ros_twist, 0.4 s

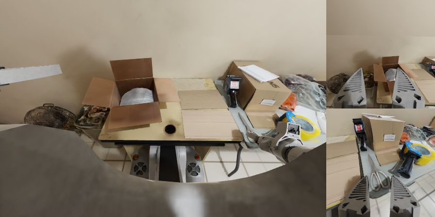R 88 -450 21, 68 -26 -68, -35 -94 0, 82. L 15 338 416, 94 1 -35, 2 -100 2, 119. Base. Head 0 45. Camera -240 24 550, 70 1 -71, 1 -100 0

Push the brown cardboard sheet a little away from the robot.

right_twist: {linear: {x: -0.002, y: 0.000, z: 0.048}, angular: {x: 0.01, y: 0.01, z: 0.00}}
right_gripper: {position: 0.021}
left_twist: {linear: {x: 0.000, y: 0.000, z: 0.000}, angular: {x: 0.00, y: 0.00, z: 0.00}}
left_gripper: {position: 0.119}
cmd_vel: {linear: {x: 0.000, y: 0.000}, angular: {z: 0.000}}
head: {pan: 0.00, tilt: 0.00}
